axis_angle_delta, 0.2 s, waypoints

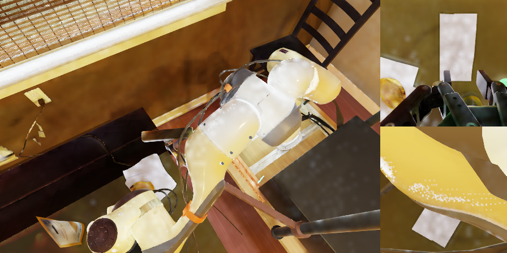R 750 98 163, -1 -1 -100, 89 45 -1, 36. Camera 607 214 1040, -25 -38 -89, -83 56 0

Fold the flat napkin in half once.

position: 0.3 0.2 0.1; rotation: 0.96 -0.27 0.02 0.5; gripper: 3.7
